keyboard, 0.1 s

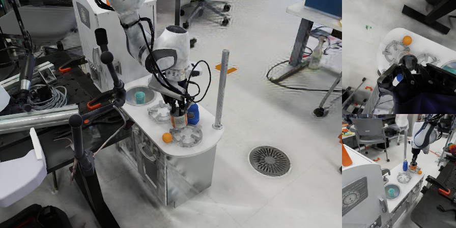R 25 756 921, 1 100 0, -85 1 53, 29. Camera 865, 0 64 77, 100 0 0

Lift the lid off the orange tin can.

> a5 w9 e4 z5
